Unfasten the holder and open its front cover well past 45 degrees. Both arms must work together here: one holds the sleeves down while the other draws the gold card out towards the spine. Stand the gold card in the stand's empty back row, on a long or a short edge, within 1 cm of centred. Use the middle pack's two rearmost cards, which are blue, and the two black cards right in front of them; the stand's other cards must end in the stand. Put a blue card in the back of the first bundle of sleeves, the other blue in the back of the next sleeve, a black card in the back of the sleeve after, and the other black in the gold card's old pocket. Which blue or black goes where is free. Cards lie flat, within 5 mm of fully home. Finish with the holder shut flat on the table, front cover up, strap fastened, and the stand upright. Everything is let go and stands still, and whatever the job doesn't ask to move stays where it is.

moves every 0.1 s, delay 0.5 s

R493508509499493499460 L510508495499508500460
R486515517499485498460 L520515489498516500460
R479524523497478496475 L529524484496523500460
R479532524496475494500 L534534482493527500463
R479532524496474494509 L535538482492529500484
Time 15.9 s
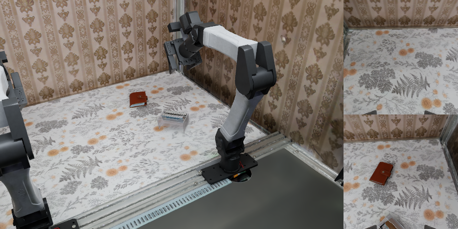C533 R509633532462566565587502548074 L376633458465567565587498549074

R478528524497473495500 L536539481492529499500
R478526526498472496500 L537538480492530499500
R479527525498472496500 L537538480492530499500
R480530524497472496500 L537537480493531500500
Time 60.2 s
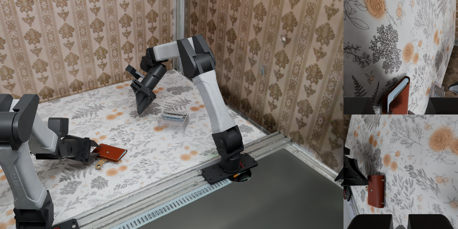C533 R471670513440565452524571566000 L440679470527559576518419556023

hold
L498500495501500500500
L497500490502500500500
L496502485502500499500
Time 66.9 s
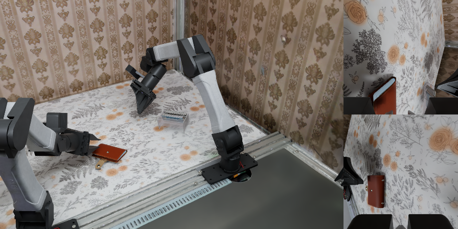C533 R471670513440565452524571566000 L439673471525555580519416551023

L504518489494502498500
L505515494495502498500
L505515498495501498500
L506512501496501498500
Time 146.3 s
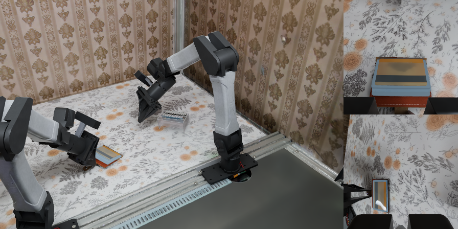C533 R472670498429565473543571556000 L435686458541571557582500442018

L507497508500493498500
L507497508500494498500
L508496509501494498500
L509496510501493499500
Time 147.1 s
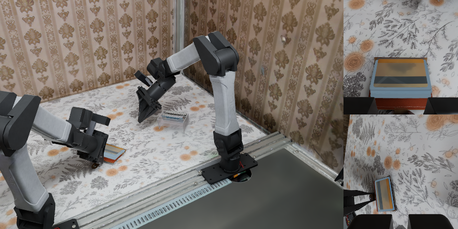C533 R472670498429565473543571556000 L440687462526573563592501461019

hold
R486504495499494500500 L499500499500501500514
R472507491499488499500 L499500499500501500513
R461512488499483499500 L499494499500501500509
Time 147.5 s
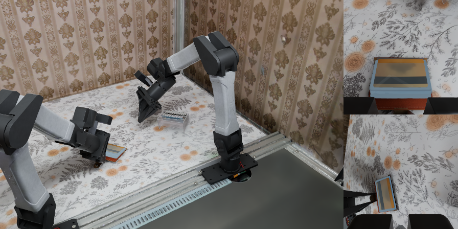C533 R472670498429565473543571556000 L442687463523573565594501465019

R457518481498479498500 L502489498
R462520480497479497500 L503484500
R464519481498479498500 L504479504
R471518481499485500500 L506476512505502497468
R476518480500490502500 L508473518510502495468
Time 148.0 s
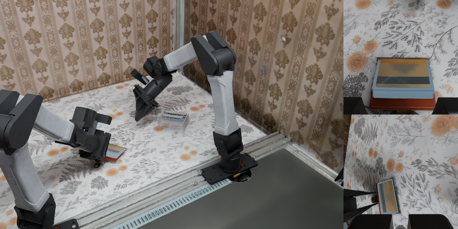C533 R467669499430565470540571558000 L441687463522573565594502466032

R484518478498495501500 L508473522511501495482
R488519478497497499500 L508475523510501496483
R496519480495498496500 L506477519508501497483
R500522478494499495500 L506479520508501497490
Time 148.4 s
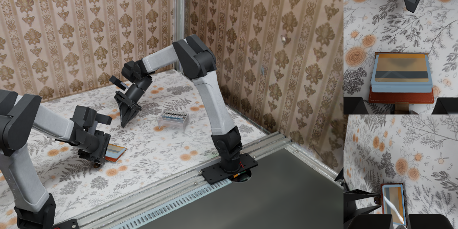C533 R455672494440567455531570564000 L441687461522576561594501465025

R501523479495500495500 L507480521509501497490
R502523478495500494500 L507482521508501497490
R502520480495499494500 L506483518507500497490
R502519485496499495500 L505482517507500497490
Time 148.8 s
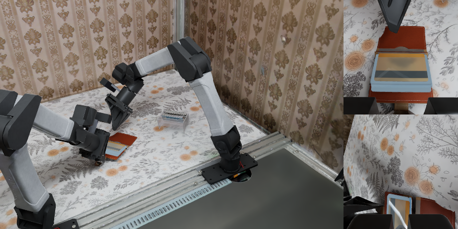C533 R449673490440565454523569569000 L441686462524574563594500465018

R502521488497500496500 L505481517507500497490
R503524489497500496500 L505481516507501497490
R505525487496499495500 L505482515506501497490
R505523487496499494500 L505482515506501498490
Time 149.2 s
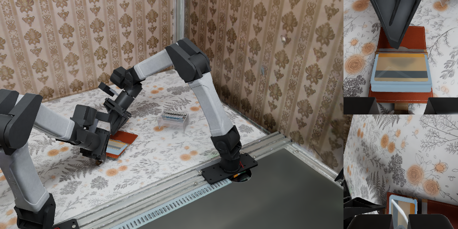C533 R448676486440565453523570567000 L442686464524573564594500465018

R504521488496499494500 L504483513506500498490
R504521488496499494500 L502487510504500499490
R505521489497499495500 L501492504
R505521489497499495500 L500495502
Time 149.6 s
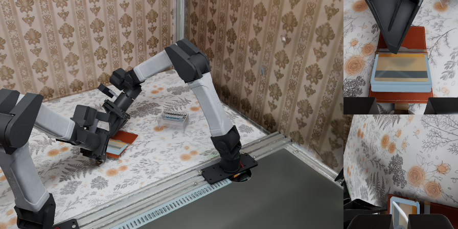C533 R447677486439565454523570567000 L442686464524572565594500465018

R505521489497499494500 L500496501
R505519490497499494500 L500495502
R505516492497499495500 L500494503
R504510494498500497500 L500494504
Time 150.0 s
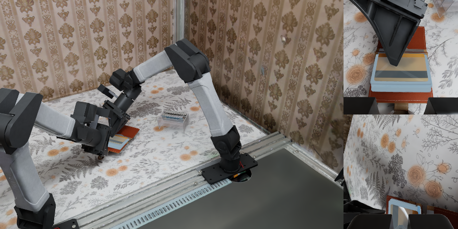C533 R447677486439565453523570567000 L443683467526569567593500464018

R503505497 L499494504503499500490
R501502499 L499494505503499500490
L499494504503499500490
L499495504
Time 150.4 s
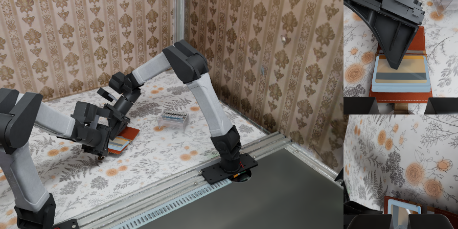C533 R447680484441565452524571566000 L444683467527570566593499463017

L499496504
L499498502
L499499502
hold
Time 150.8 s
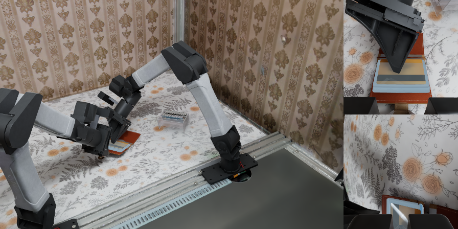C533 R448682483443566451526571565000 L444683467528570566593498463017

hold
hold
hold
hold
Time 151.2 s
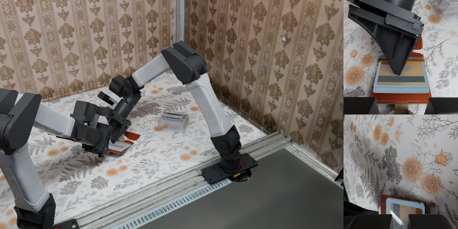C533 R448682483443566451526571565000 L444682467527569567593499463017

L499503500
L499506500
L500509499
L500513497
L499515496
L499517496
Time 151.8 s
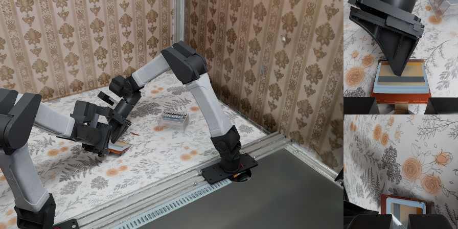C533 R448682483443566451526571565000 L444682468527568568593499463017

L499519495497500501490
L499520495496500501490
L499521494496500501490
L499523494496500501490
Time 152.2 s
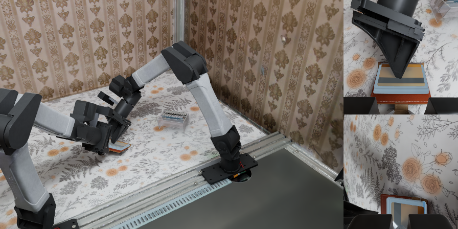C533 R448682483443566451526571565000 L444681469527567569593500464017

L498523493495500501490
R499500498 L498522492495500501490
R499499497 L498521491494500501490
R499499497 L498521491494501501490
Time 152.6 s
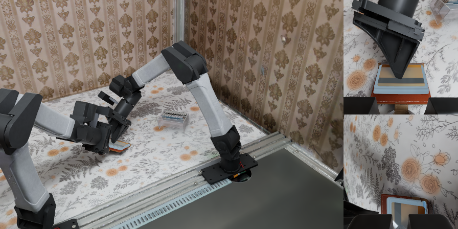C533 R448682483442566451526571565000 L444681469527566570593500464017

R499499497 L498521491494501501490
R499499497 L499521491494501501490
R499499497 L499519490494501501490
R500499499 L499516488494501501490
